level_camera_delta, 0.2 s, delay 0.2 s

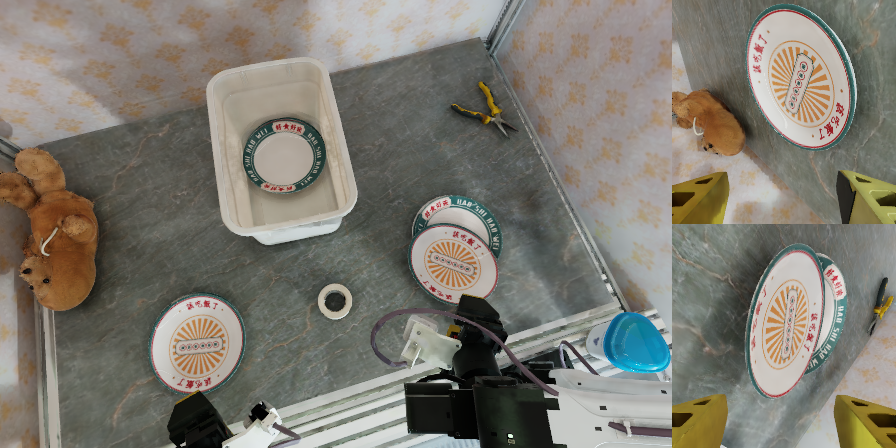R 205 610 33, 11 73 68, 16 -69 71, 55. L -194 599 -102, -40 69 60, 27 72 -64, 55. Camera 753, 0 95 30, 100 0 0

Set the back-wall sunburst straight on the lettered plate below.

R526489498493497485501 L494499497499500503501
